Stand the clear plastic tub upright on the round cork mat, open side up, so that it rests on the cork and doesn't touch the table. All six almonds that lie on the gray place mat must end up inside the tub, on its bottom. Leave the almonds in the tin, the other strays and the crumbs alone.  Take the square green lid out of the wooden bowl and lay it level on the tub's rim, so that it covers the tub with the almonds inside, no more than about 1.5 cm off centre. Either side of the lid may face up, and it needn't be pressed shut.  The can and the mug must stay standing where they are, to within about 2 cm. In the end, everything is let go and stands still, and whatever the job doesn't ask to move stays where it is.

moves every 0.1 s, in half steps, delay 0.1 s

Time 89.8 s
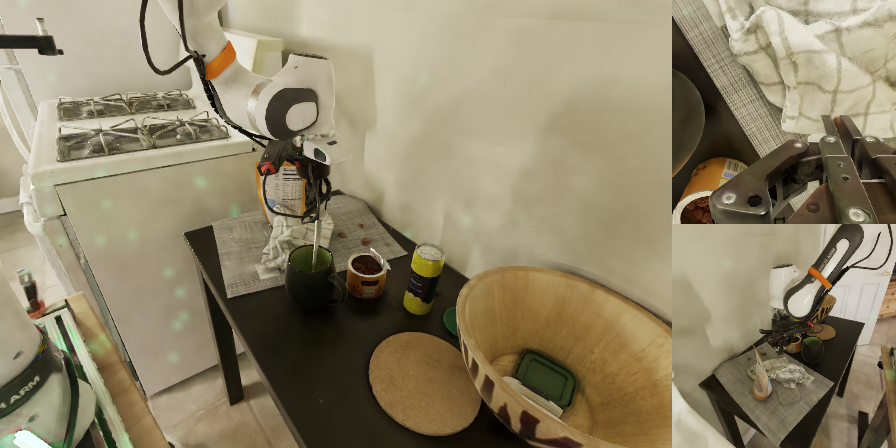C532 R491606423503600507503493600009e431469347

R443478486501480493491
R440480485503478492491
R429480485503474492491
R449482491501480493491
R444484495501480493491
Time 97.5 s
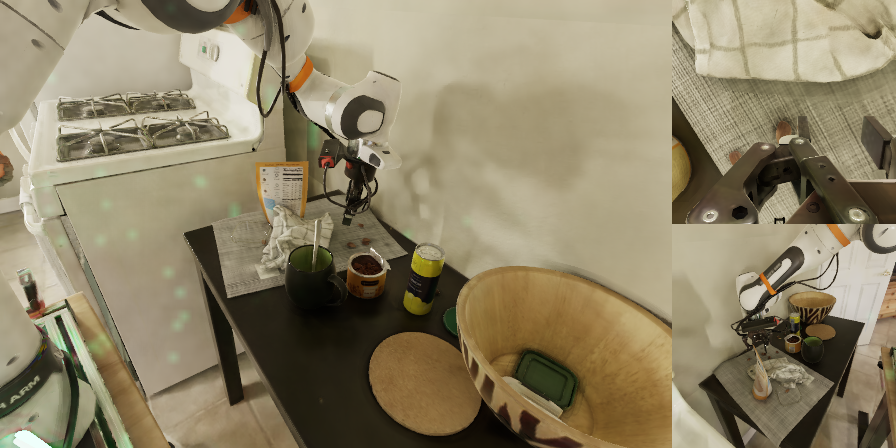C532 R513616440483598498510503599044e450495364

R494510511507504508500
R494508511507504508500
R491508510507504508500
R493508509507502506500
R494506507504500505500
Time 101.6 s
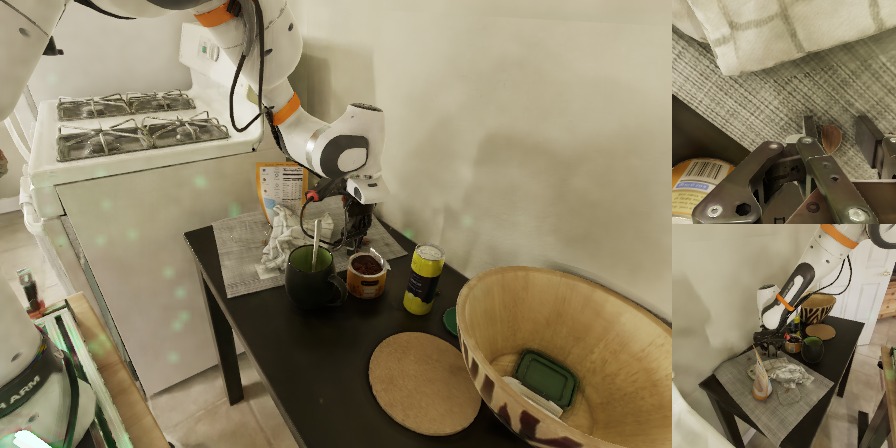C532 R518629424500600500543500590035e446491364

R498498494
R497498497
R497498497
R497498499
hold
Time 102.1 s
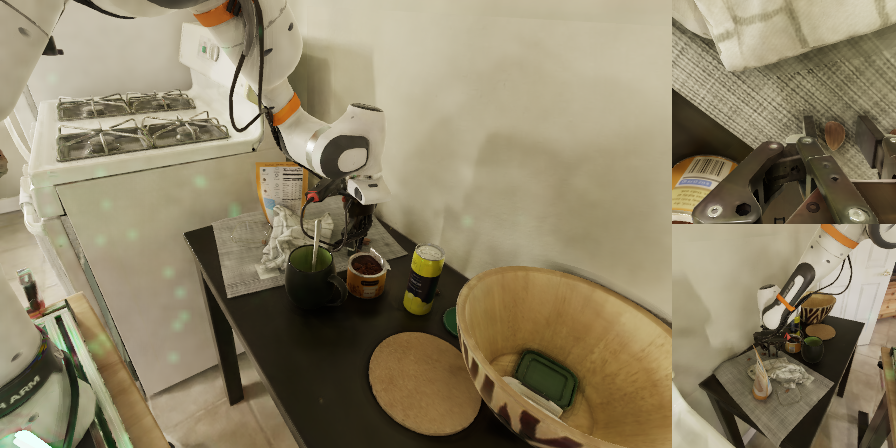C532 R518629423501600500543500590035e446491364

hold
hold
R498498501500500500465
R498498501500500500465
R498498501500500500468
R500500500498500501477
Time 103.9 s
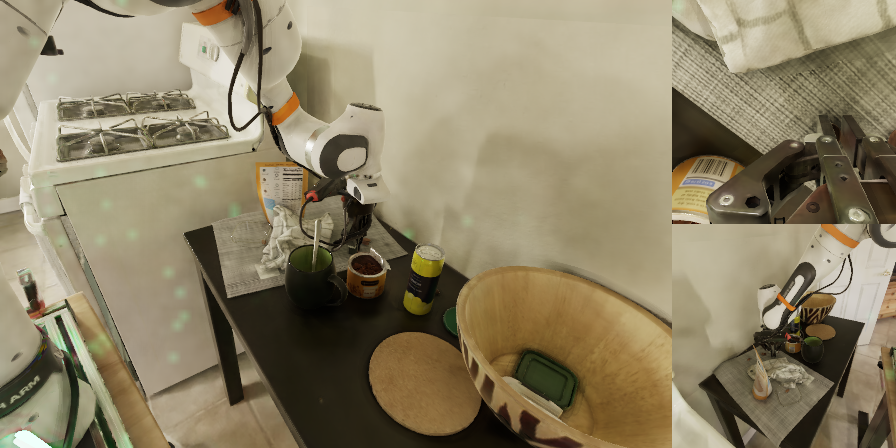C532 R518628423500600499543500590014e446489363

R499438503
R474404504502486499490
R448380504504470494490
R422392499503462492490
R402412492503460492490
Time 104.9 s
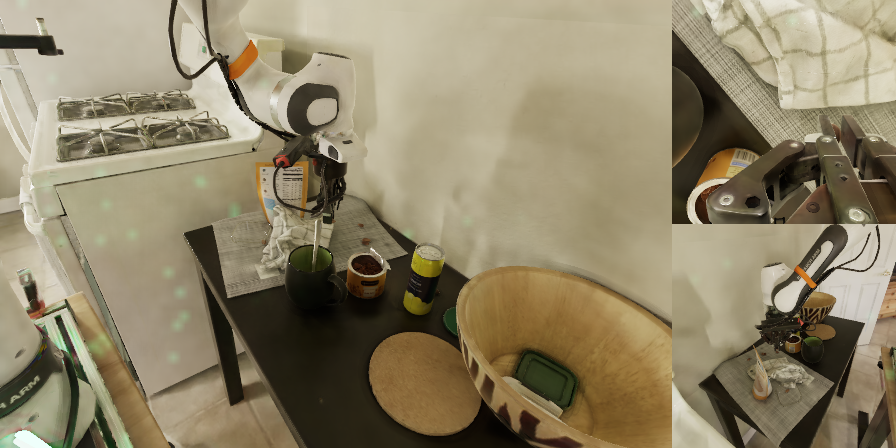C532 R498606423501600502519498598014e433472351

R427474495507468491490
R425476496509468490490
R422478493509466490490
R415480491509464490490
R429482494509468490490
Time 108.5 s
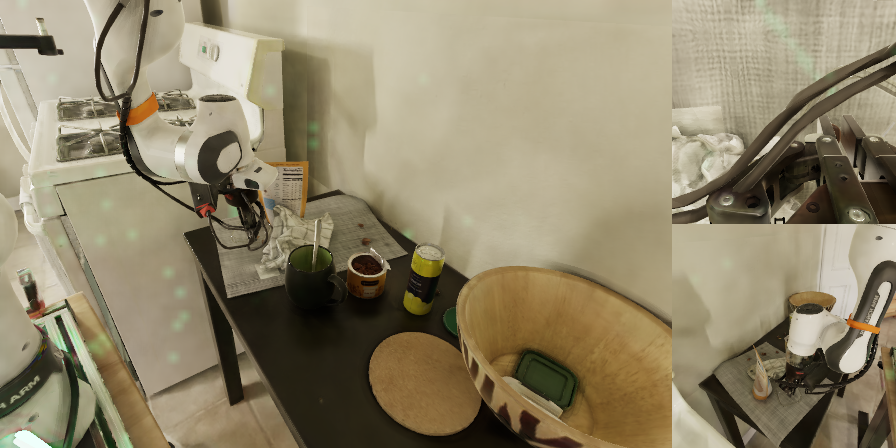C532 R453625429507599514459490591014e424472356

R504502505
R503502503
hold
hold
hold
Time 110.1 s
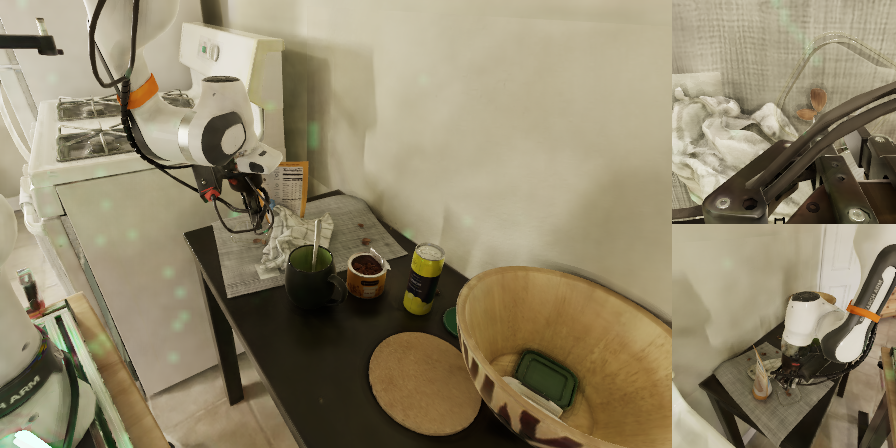C532 R459612430508599513461491592020e422467348

R575406418497532508506
R574434431497530508506
R568454449497526510505
R541472468499518507500
R547482494499518507506
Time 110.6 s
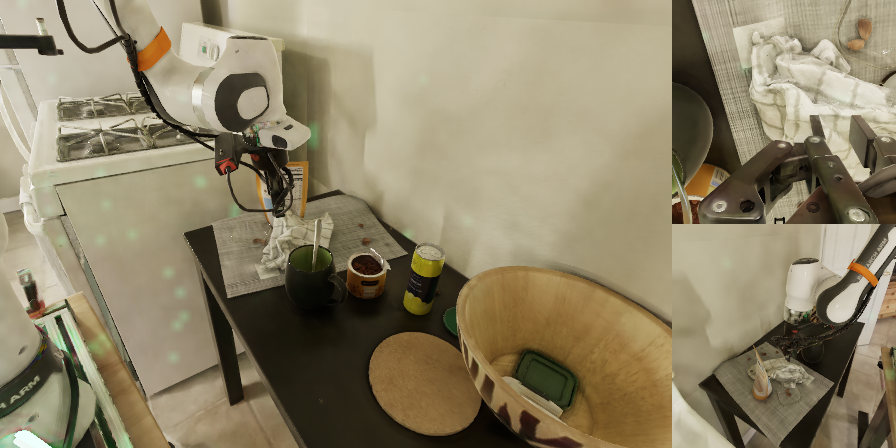C532 R475599418508599509477493597027e421461336

R556488512499518507506
R572492523497522510505
R559498524499518507500
R563510533497520508506
R565518543497520508506
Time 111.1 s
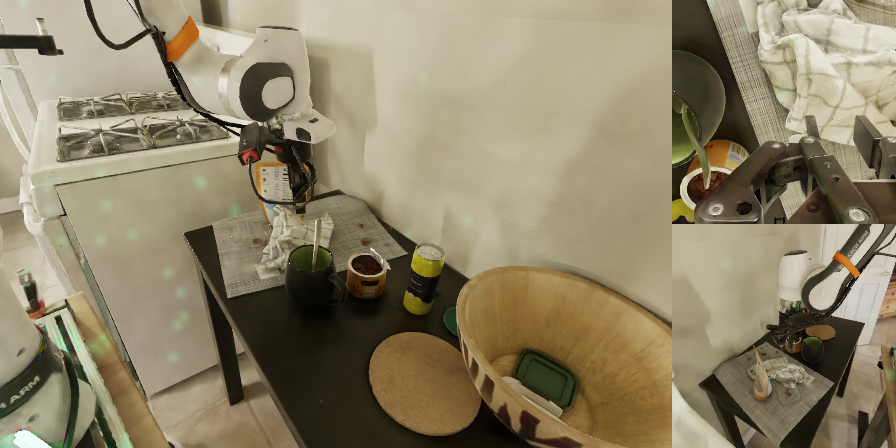C532 R487596419508599507486494599034e425463339

R573522552497524510500
R557520544499520509500
R557526550499522509504
R557530557497524508500
R563530565497526508500
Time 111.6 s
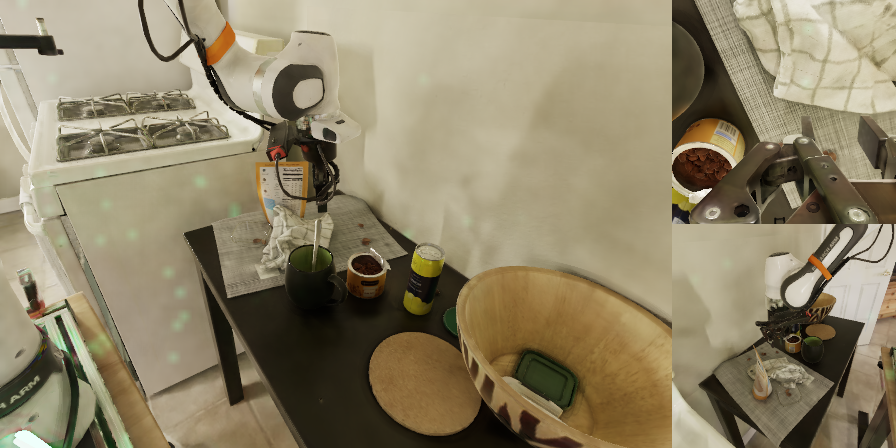C532 R498598425507600505494495600041e430468346

R548528556499522507500
R548532560499524509500
R550536564499526509500
R557538572497528510500
R544534562499522509500
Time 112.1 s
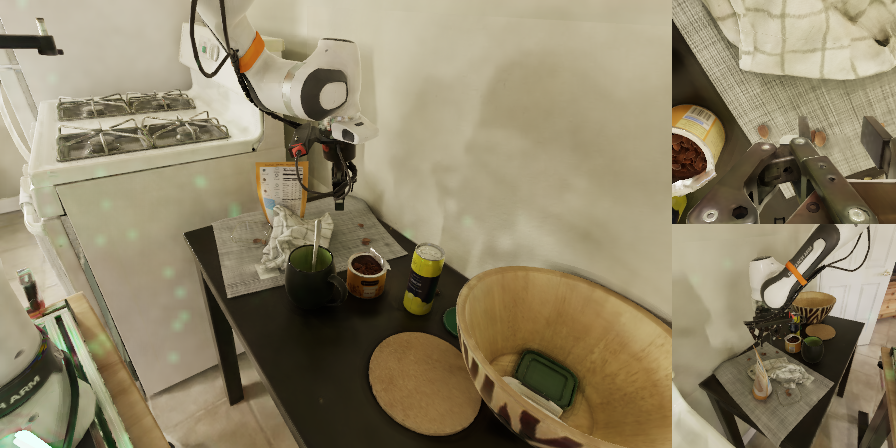C532 R508601434506600503506497600043e436477355

R544540566499522509500
R543546569499524509500
R549550577499526509500
R537544565499522509500
R533560560499520509500
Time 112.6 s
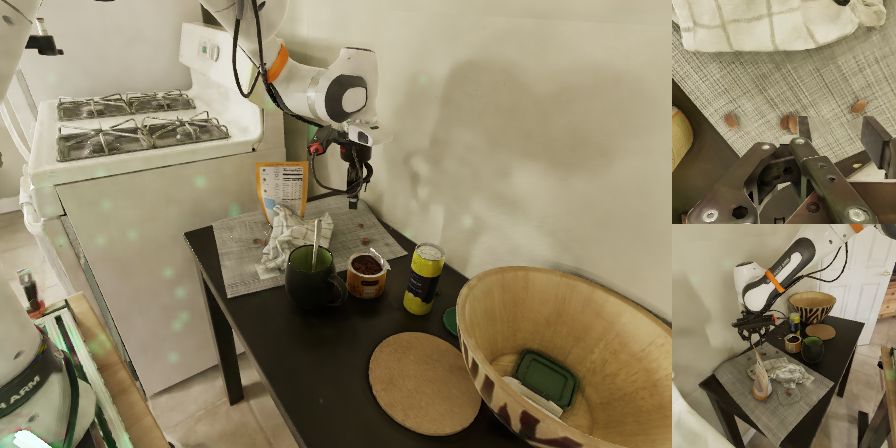C532 R519607445504600500517499598043e443490365

R529572555499518509500
R527578552501518508500
R520568544501516508500
R509566533503512507500
R501558523503510507500
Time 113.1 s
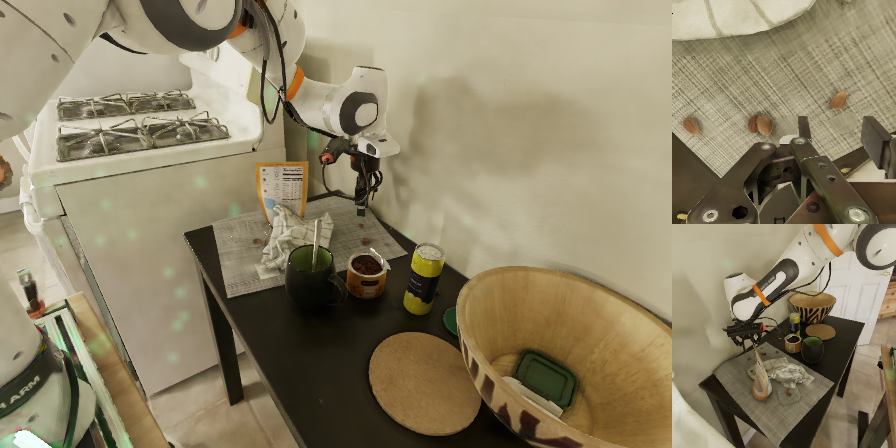C532 R524616451504600498523501597043e448501370

R494552517503510507500
R491546515503508507500
R490542513505508507500
R487538512505508507500
R489536511505508507500
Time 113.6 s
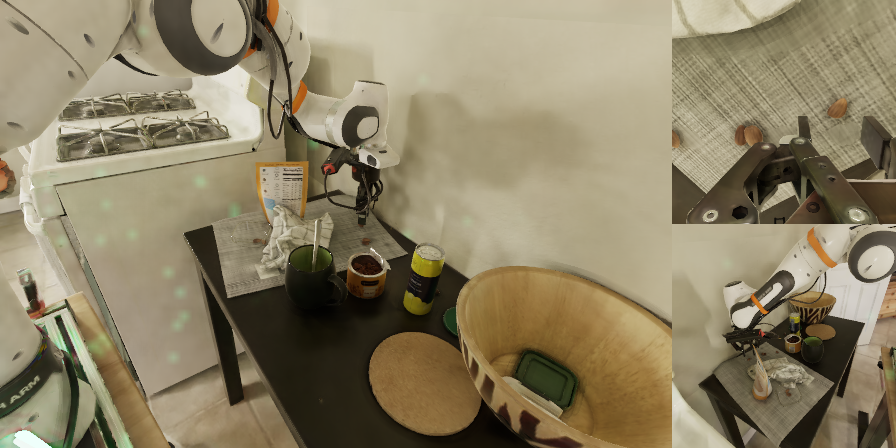C532 R525623452503600497523502597043e449508373

R490534513507508506500
R491534515507508506500
R491532515507508506500
R491528515507508506500
R491522515509508505500
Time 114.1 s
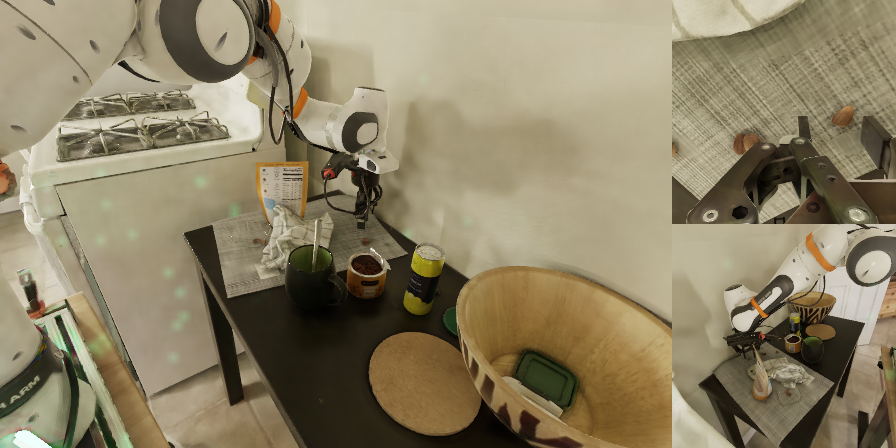C532 R525626452503600496523503597043e450510373

R491518515509508505500
R491516515509508505500
R490516513507508506500
R491516510506506504500
R493512509503506503500
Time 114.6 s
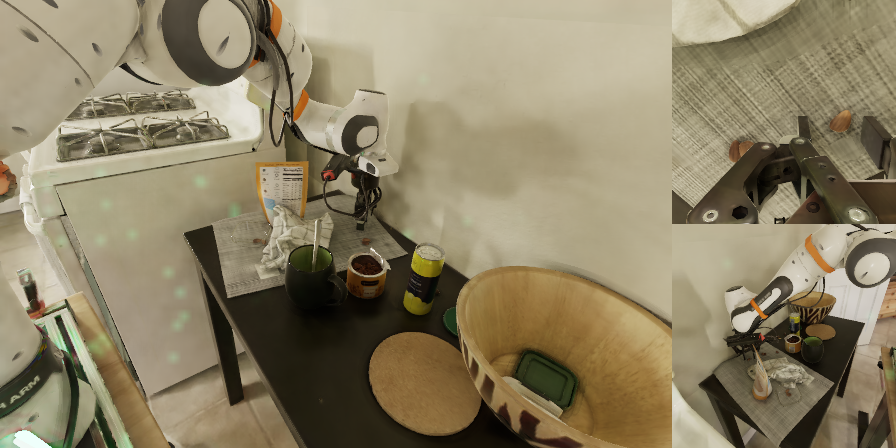C532 R524627453501600498525502597043e450511373

R496506506
R497500503
hold
hold
hold
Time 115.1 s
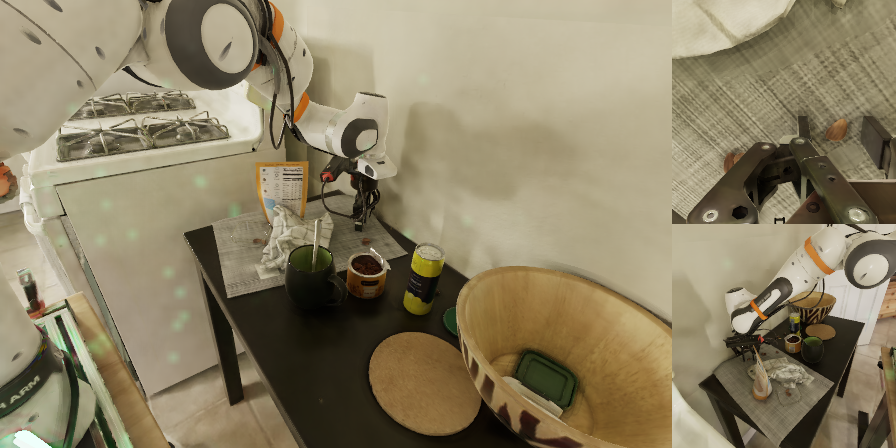C532 R524629454500600499527500596043e451512373

hold
R500500500500498500460
R499500498500498500460
R499500498500498500460
R499502496500498500469
R499502496500498500479
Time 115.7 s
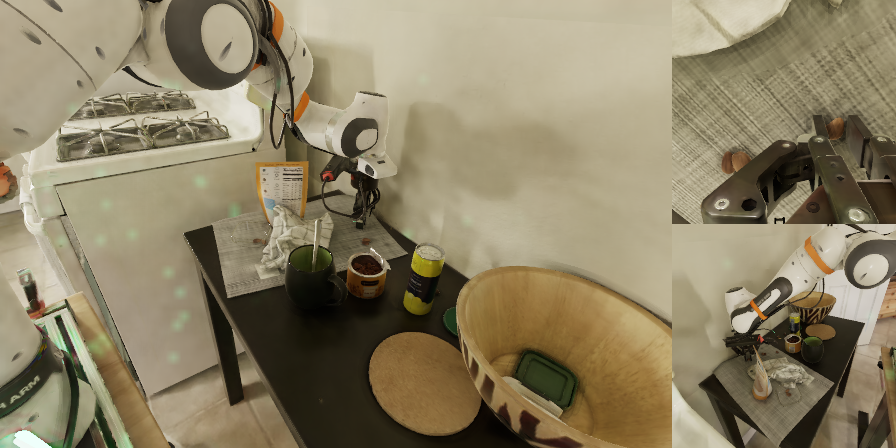C532 R524628454501600500527500596017e451512373

R498502494498498501488
R499502496498498501488
R499502496498498501488
R499502496
R499502496
R499502496
R499502496
R499502496
R499502496
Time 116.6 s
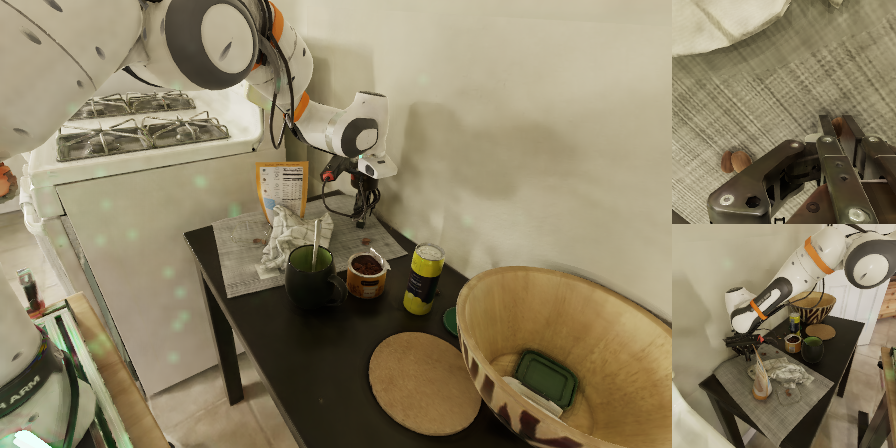C532 R524628454501600500527500596013e451512373

R499502496
R499502496
R499502496
R499502496
R499502496
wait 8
R499470498
R499440496
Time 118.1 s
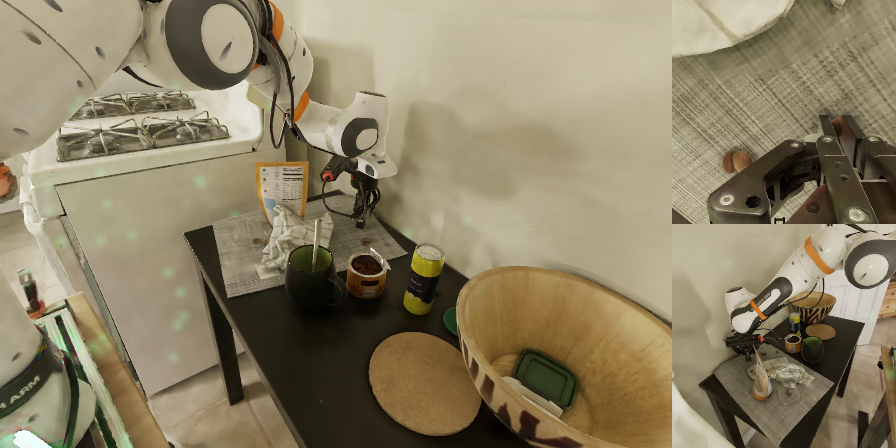C532 R524628454500600499526501596013e450510373

R490412480501486497490
R482386466504470494490
R465386445504460494490
R451394431506456493490
R449418439508464493490
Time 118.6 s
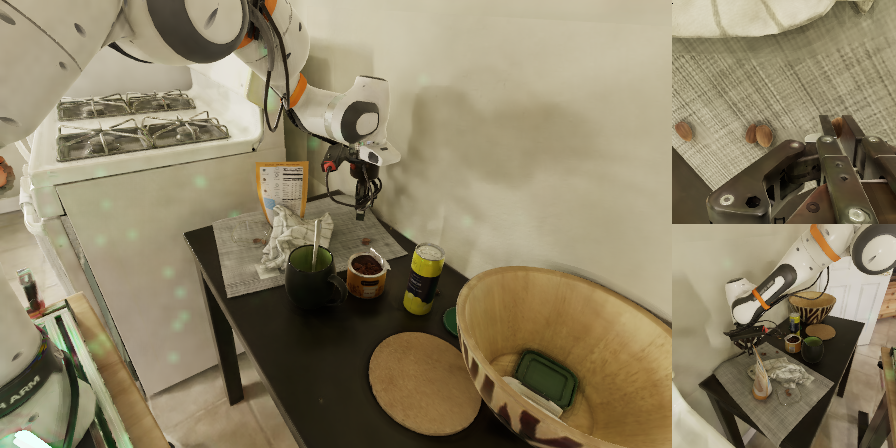C532 R522618449500600498513502599013e448502370

R444430436508462493490
R443436433510460492490
R450440440510464492490
R447436439510464492490
R445432438511462491490
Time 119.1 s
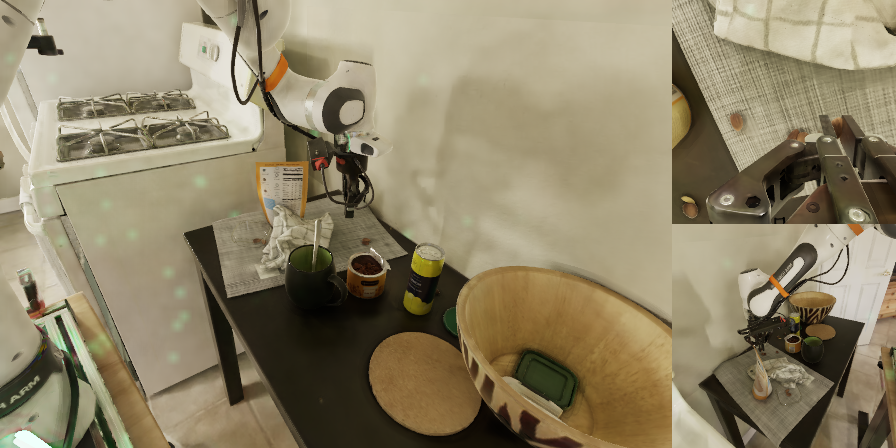C532 R512610436501600498485502599013e442484360

R451436449511466491490
R445436449511464491490
R439436449511462489490
R446440457511466489490
R436442463513464488490
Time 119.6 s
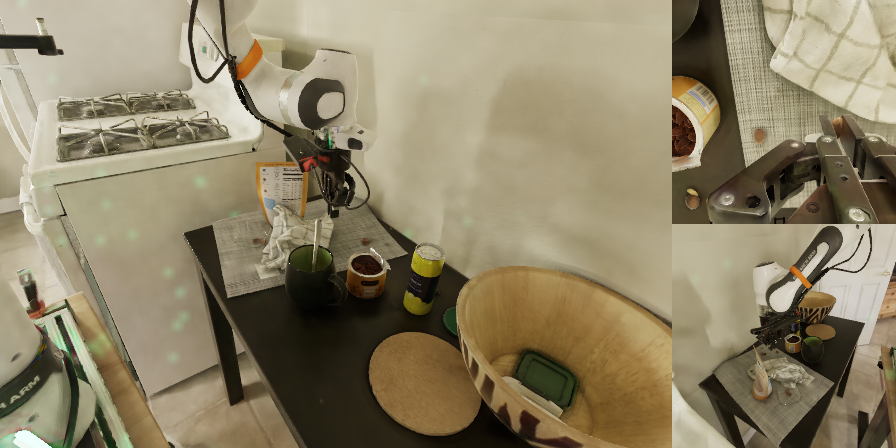C532 R501604427503600500462501593013e436473351

R428446471513462488490
R437450478513466490490
R430458487513466490490
R427464495513462488490
R436468502513466488490
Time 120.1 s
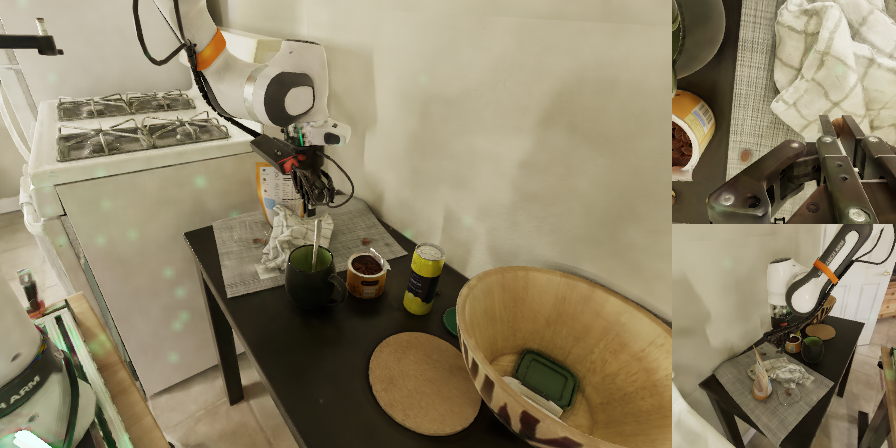C532 R488602422504600503443500582013e430467344

R432476513513466488490
R430482520513462488490
R440482522513468488490
R438488527513466490490
R436492533513462490490
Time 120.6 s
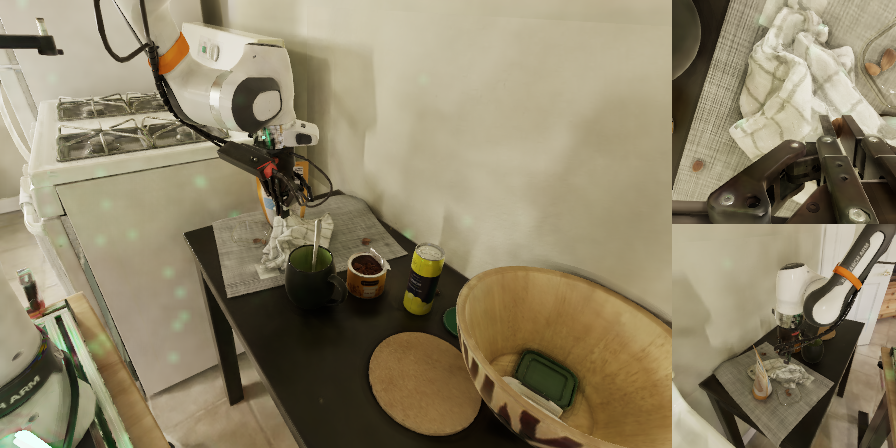C532 R473604423505600505425500566013e425464341

R448490532513466490490
R457490537515470490490
R466490539515474490490
R470492544517474489490
R470496549517474489490
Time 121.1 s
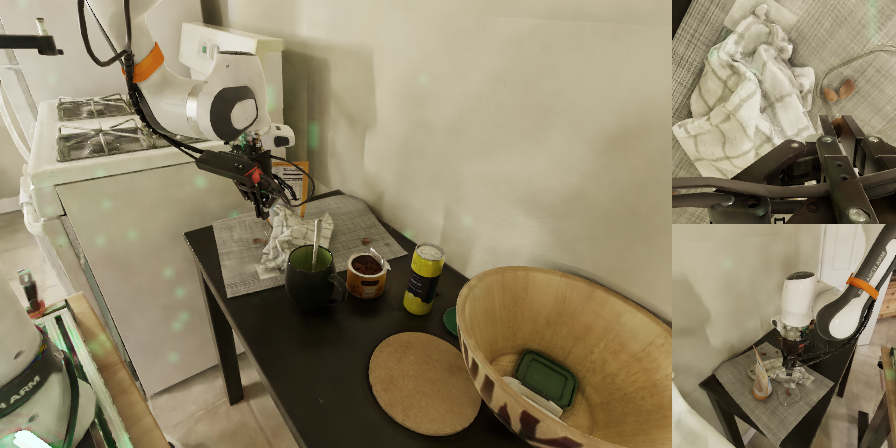C532 R460607427506599509412501547013e423465343

R471518557518476491490
R472536565519478493490
R479542565519482493490
R493548557517488493490
R508544551513496495490
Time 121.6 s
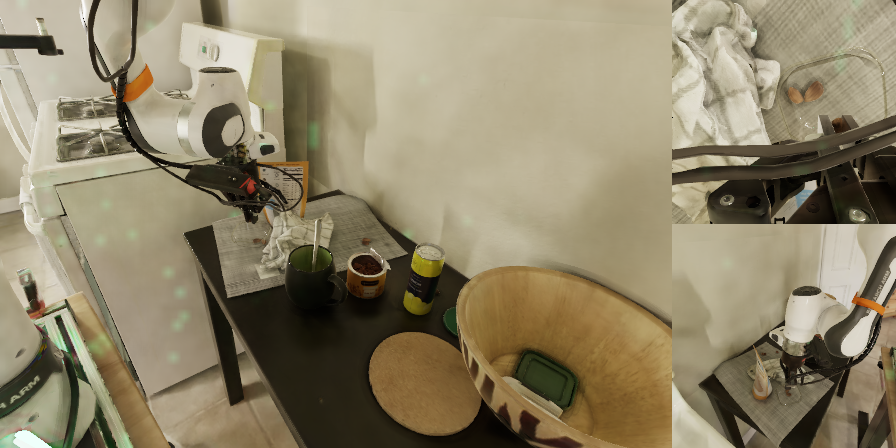C532 R452616432506599515406501534013e425468349

R521538547511500496490
R527528545511502496490
R529518544513504495490
R525504540512504493490
R521496530509504494490
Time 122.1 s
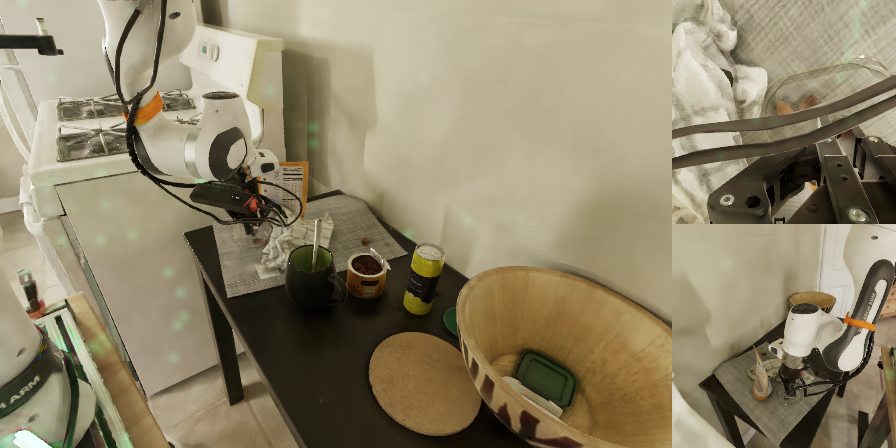C532 R453625434506599516405500532013e428473356

R518488523505504496490
R516486517503504497490
R515488511
R513490506499504498490
R514492503
R514492503
R512492504
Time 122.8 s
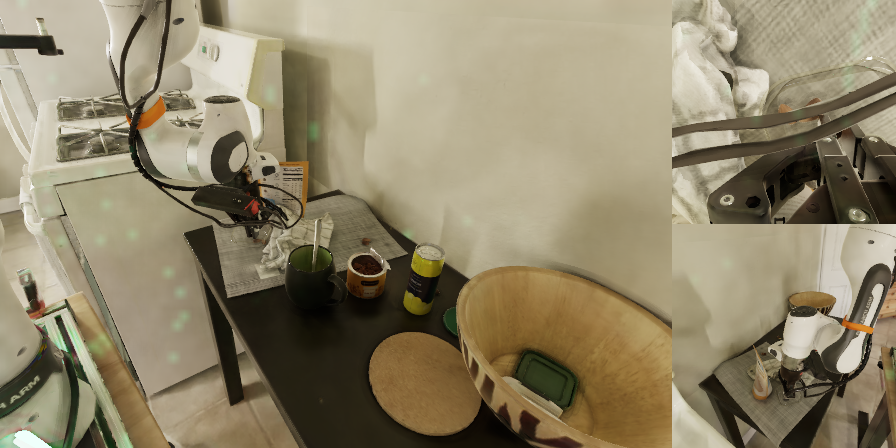C532 R453626434506599515405501532013e428474357

R513492506
R513492506
R513492506
R513492506
R513492506
R513492506
R509492505
R503492507
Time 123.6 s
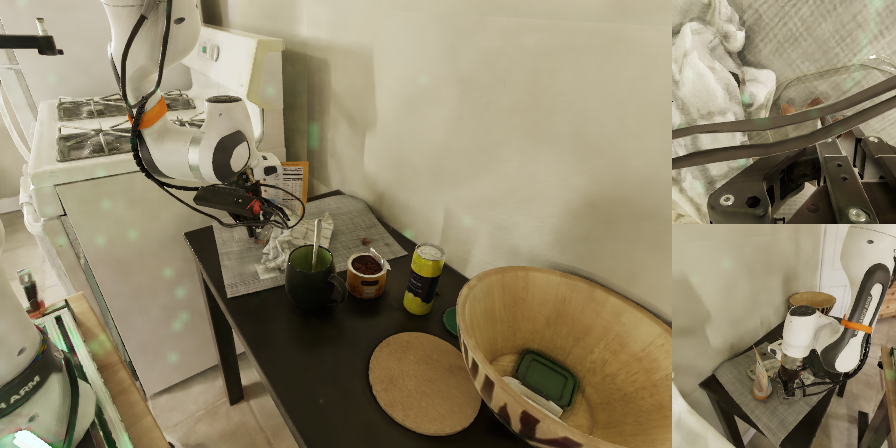C532 R455626433506599514406501533013e428474357

R499492509
R497492508
R498494505
R499496503
R500496500
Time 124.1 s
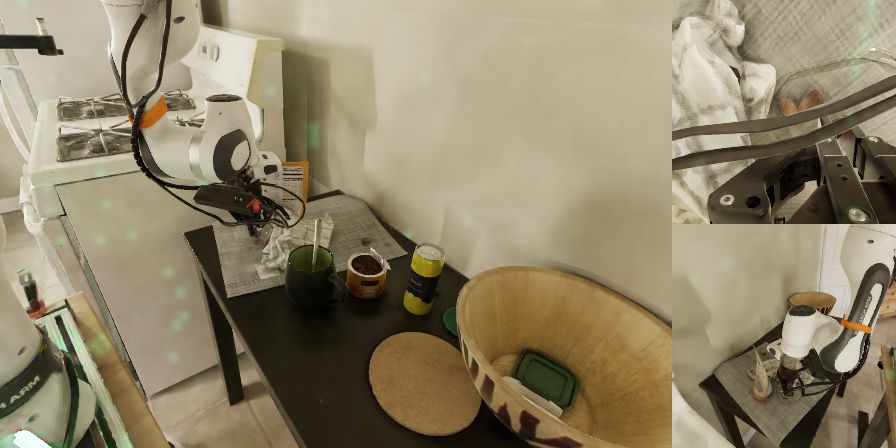C532 R454626434507599515406501534013e428474357

hold
hold
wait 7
R499500498497500499514
R499500498497500499507
R499500498498500501508
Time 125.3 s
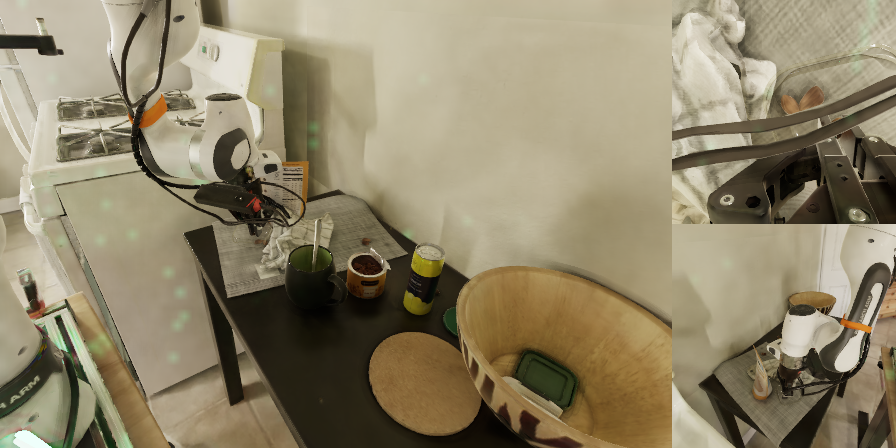C532 R455625434507599515406502534020e427474357

hold
R497470499
R498440501
R507404495
R514378488
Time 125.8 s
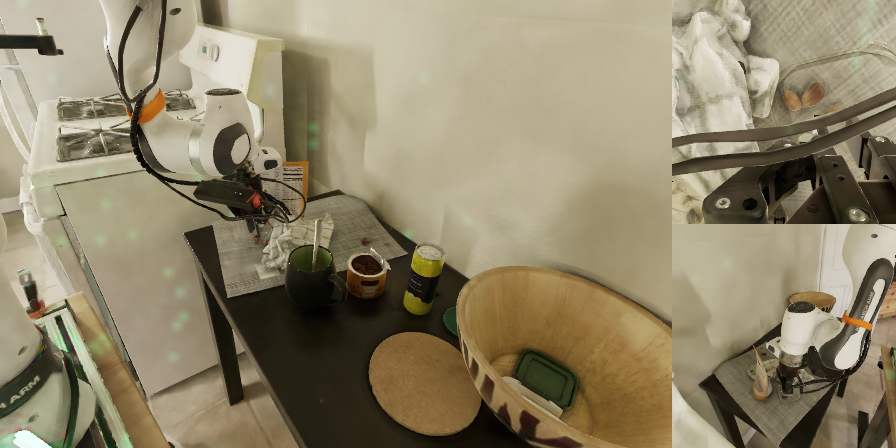C532 R455620435508599514406503534020e426471353

R540372471
R561376458500496504500
R576406458500494504507
R581436465500492504507
R579458477501492504506
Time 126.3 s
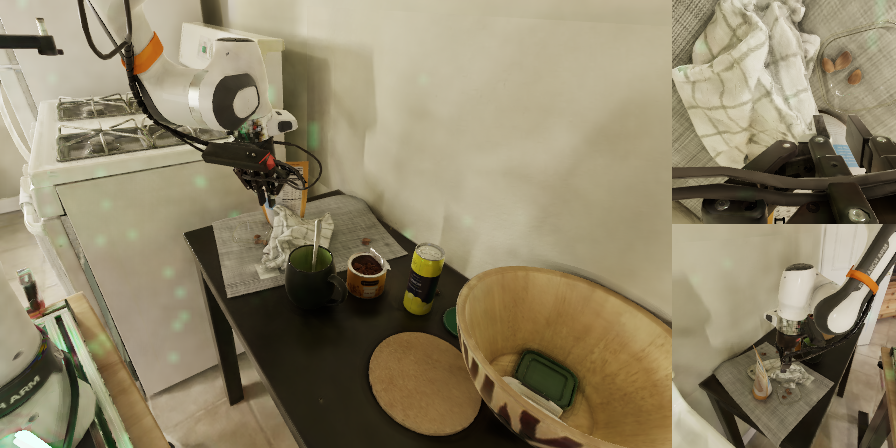C532 R468598429508599513406503534028e423463340

R553480492501494504500
R557498507502494506507
R565510517502494506507
R584518522502492506507
R573522525502494506500
